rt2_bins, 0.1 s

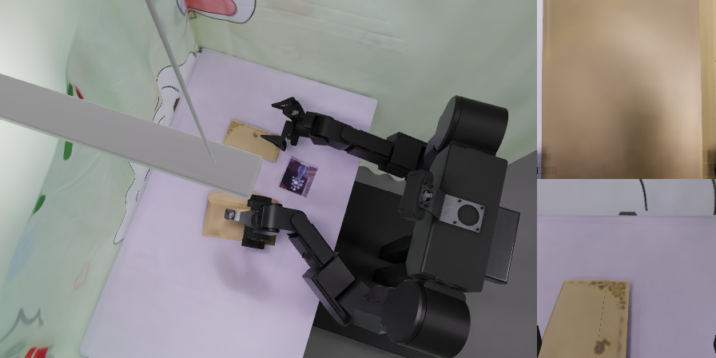R 451 -218 90, 94 1 -33, 1 -100 0, 99. L 418 78 25, 42 7 -91, 19 -98 2, 99. Camera 299 258 1334, 8 -24 -97, -95 -32 0

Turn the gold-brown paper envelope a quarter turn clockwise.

0 128 128 128 128 128 128 3 128 130 128 128 128 128 0
